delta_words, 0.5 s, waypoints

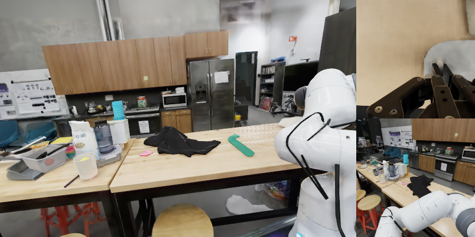R 1016 421 904, 24 95 22, -35 -13 93, 9. Camera 451, -2 25 97, 100 9 0

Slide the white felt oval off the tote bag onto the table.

R left 52 up 46 near 7 tipnear 3 cw 8 tipleft 5 close 9
